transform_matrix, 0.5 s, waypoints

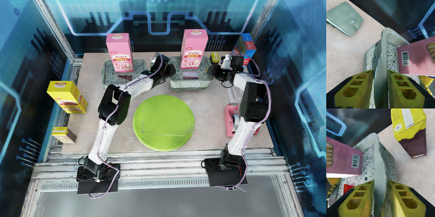R 503 -298 113, 67 47 -57, 0 -77 -64, 24. L 520 -76 117, 67 -48 -57, 0 -76 64, 25. Camera -173 33 931, 48 -5 -87, -7 -100 2
right matrix: 0.741 -0.001 0.671 0.503 -0.428 -0.771 0.471 -0.298 0.517 -0.636 -0.572 0.113; gripper: 0.024
left matrix: 0.743 0.004 0.669 0.520 0.433 -0.764 -0.477 -0.076 0.510 0.645 -0.570 0.117; gripper: 0.025

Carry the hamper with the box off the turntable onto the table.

right matrix: 0.762 0.007 0.648 0.498 -0.411 -0.767 0.492 -0.299 0.501 -0.641 -0.581 0.095; gripper: 0.000
left matrix: 0.757 -0.003 0.654 0.520 0.423 -0.760 -0.494 -0.075 0.498 0.650 -0.574 0.097; gripper: 0.000
